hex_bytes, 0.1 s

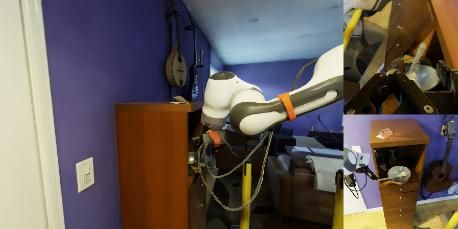R 138 247 667, -4 88 48, -99 1 -11, 50. Camera 643, 0 12 99, 100 2 0

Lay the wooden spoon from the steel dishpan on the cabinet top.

7E97FE80E80B7F78176EA
